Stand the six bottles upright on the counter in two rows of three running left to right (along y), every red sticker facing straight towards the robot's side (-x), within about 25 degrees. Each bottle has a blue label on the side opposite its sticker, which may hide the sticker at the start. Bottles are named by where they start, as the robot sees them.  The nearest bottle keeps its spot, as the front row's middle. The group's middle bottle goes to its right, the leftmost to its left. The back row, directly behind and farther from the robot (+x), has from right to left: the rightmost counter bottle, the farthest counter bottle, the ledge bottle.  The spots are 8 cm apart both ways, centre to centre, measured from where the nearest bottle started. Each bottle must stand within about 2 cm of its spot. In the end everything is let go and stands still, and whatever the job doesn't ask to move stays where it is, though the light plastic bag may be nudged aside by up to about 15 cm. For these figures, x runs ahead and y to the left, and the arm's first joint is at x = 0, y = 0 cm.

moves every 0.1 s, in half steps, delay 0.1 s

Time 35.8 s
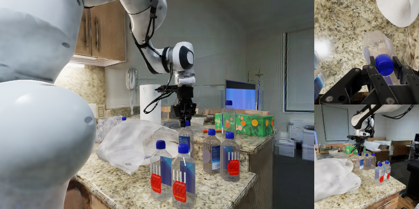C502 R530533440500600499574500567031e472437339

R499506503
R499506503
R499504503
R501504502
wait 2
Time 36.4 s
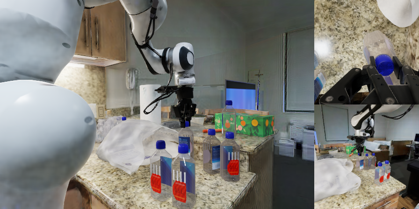C502 R530534440500600499574501567031e472437339

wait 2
R501498502503474501490
R499500503503448501490
R501500502503408501490
R501500502503378501490
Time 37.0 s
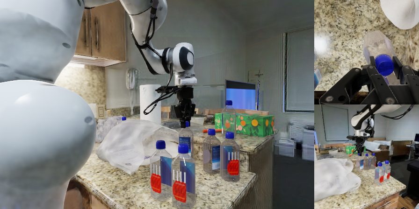C502 R530534440500600499559501580031e472437339

R502500503503360501490
R502500503503354501490
R502500503503350501490
R504500502503348501490
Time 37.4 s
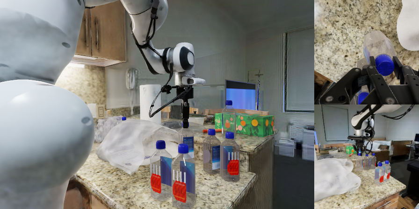C502 R530534440500600499493501600031e473437339

R504500502503348501490
R506500501502348499490
R500500488502374499490
R493502474500400500490
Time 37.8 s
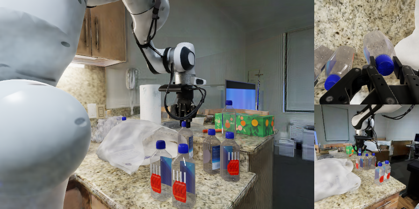C502 R530534440499600500429500570031e474437338

R476502449500424500490
R457504428499436498490
R448500420501450497490
R433496419502454496490
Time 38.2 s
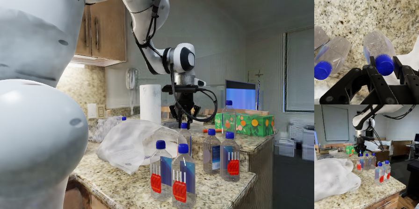C502 R527536435498600498410499543031e472435335

R421494422505456497490
R416496425506458499490
R408498432506458499490
R403500438506456499490
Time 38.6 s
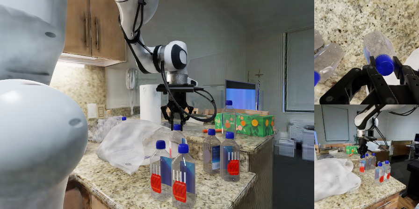C502 R517535426499600496403500525031e465431328

R402500445508458497490
R400500449509458499490
R400500449509458499490
R406500450509458499490
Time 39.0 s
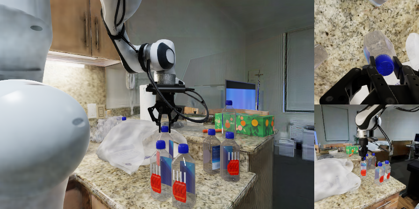C502 R503536420499600496400499505031e458428320

R408502447508456497490
R411502440508454497490
R422502443509460499490
R442502433509458499490
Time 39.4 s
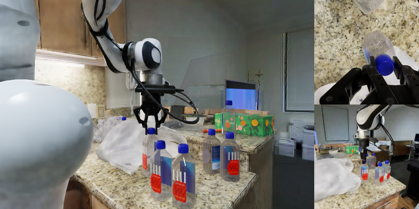C502 R490536414499600496401498484031e451427313

R461502430509460499490
R475502429509462499490
R483502447509472499490
R493506455509476499490
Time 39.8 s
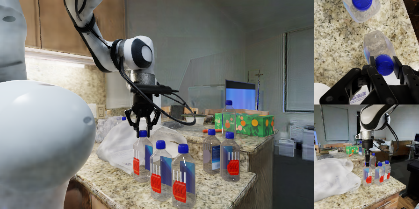C502 R485537406499600496405498468031e446426305

R497510462509478499490
R501512467509478499490
R501512471509480499490
R501510476509484499490
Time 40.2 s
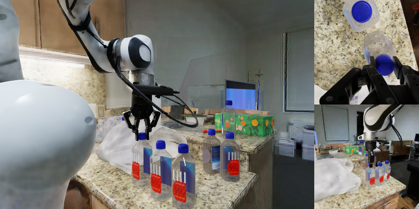C502 R485538401500600496409498460031e444426301

R499512484509488499490
R500514488509490499490
R497516492509492499490
R499516494509492499490
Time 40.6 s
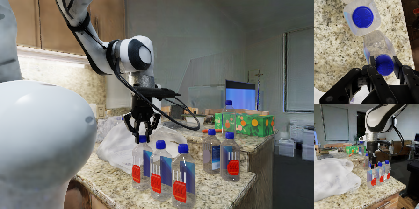C502 R486540399500600496410498456031e444426300

R497510495507494500490
R498506497507494500490
R499502498507494500490
R499502498507496500490
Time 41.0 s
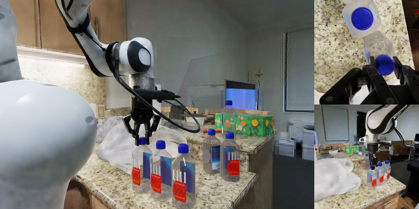C502 R486541399500600497410498456031e444426300

R499502498507496500490
R499502498507496500490
R499502498507496500490
R498502497
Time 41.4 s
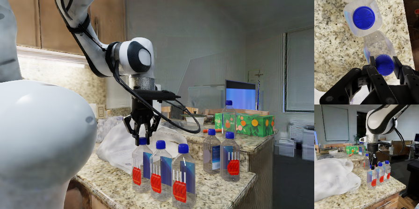C502 R486541399500600499411499454031e444427300

R498502497
hold
hold
hold
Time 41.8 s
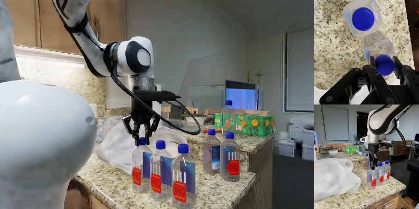C502 R486541398500600500411500454031e443427298

hold
hold
R498500501498500501530
R498500501498500501530
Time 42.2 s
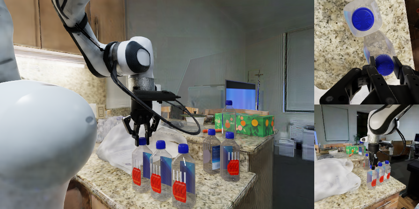C502 R485541398500600500411500454031e443427298

R498500501498500501530
R501500502498500501524
R501500502498500501516
R501500502498500501507
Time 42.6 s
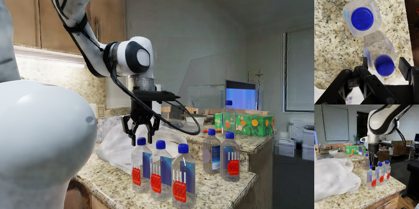C502 R485541398500600500411500454061e443427298

hold
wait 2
R501496502
R501496502
hold
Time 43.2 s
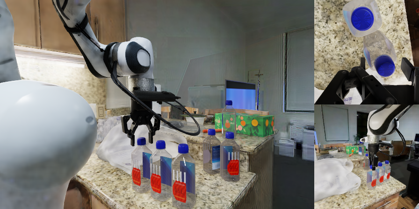C502 R485542399500600500411500454061e443427298

hold
R499486498499506498500
R501472497499510498500
R504436500499518498500
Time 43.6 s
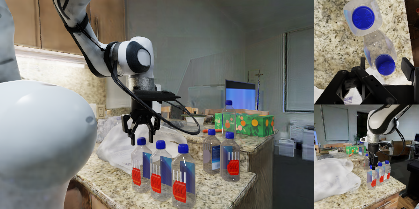C502 R485541399499600500411499454061e443427298

R511406498499524498500
R539412502501526497500
R566432504502526496500
R582460503501524497500
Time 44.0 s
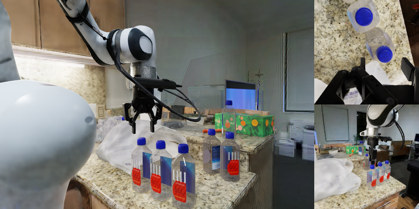C502 R489529401499600501408499462061e443427297

R594484503498524497500
R600496509496522498500
R602504512495522496500
R606506514492520495500
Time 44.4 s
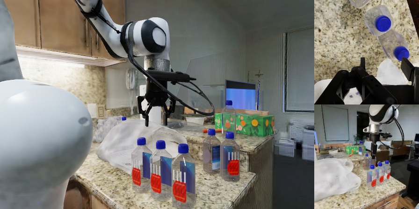C502 R501526402498600503404498471061e446426301

R608506518494520494500
R606504519494520494500
R606504519494522494500
R608504518494522494500
